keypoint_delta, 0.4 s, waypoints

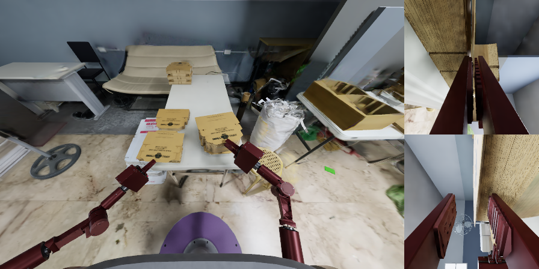R 136 480 334, -68 0 73, 0 100 1, 28. L -273 595 283, 60 0 80, 0 -100 0, 1. Camera 637, 1 77 63, 100 -1 0

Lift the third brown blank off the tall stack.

R499500500501529500501473500 L499500500500477502500521502
